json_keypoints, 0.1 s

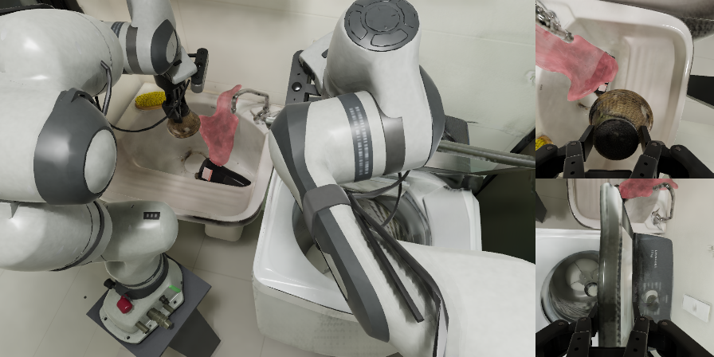R 383 35 767, 39 17 -91, 84 34 42, 41. L 372 478 564, 0 0 -100, -87 -50 0, 59. Camera -61 -96 1282, 45 29 -84, 55 -84 0
{"right": {"points": [336.6, 14.7, 875.9, 357.7, 24.7, 754.3, 408.9, 45.6, 780.2]}, "left": {"points": [371.5, 477.2, 684.2, 337.7, 457.8, 564.1, 406.0, 497.4, 564.4]}}

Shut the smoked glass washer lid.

{"right": {"points": [302.0, 3.5, 852.9, 329.2, 11.6, 731.1, 385.9, 34.8, 765.6]}, "left": {"points": [371.5, 477.2, 684.4, 354.9, 467.8, 564.3, 388.4, 487.2, 564.4]}}
